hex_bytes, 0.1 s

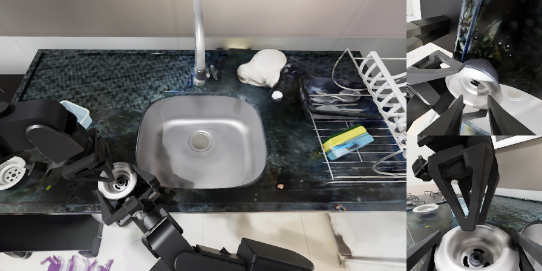R -193 484 135, -70 -13 71, 71 0 70, 87. L -208 464 147, 32 92 -23, -32 33 89, 31. Camera 553, 1 89 46, 100 -1 0

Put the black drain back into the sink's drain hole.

8087F97FF80080080039E80F8077F485F76D694AE3
